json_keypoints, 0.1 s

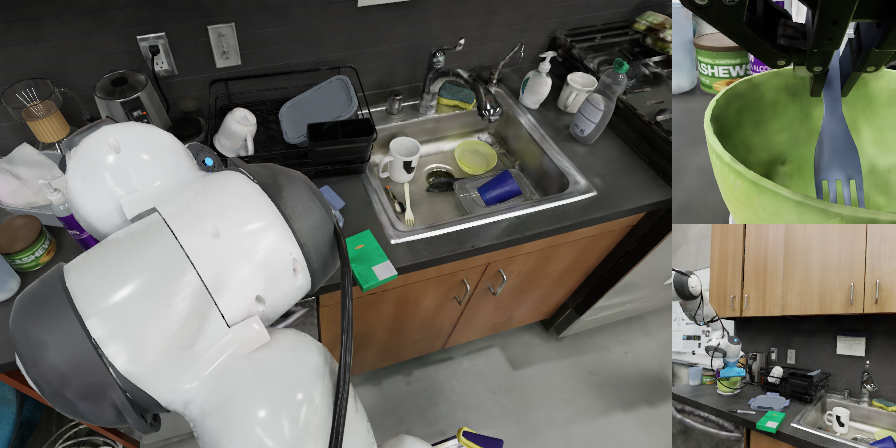R 657 215 223, 45 51 -73, 75 -66 0, 15. Camera 0 19 927, 57 -21 -79, -34 -94 1
{"arm": {"points": [602.7, 153.3, 310.4, 643.9, 226.2, 222.7, 669.7, 203.3, 222.7]}}

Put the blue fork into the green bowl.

{"arm": {"points": [609.1, 154.2, 308.6, 656.3, 223.2, 221.9, 671.4, 210.0, 222.0]}}
